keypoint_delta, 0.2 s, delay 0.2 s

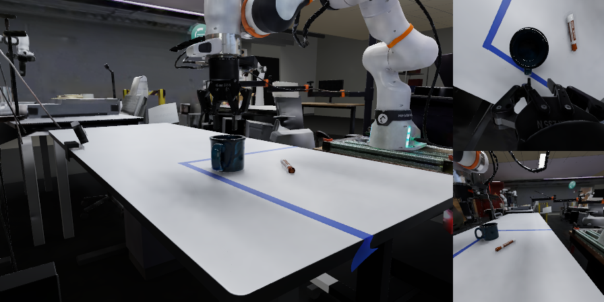R -3 85 794, 2 100 1, 92 -1 -38, 48. Camera 218, 0 19 98, 100 1 0

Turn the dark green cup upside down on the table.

R473518495510499515500501514
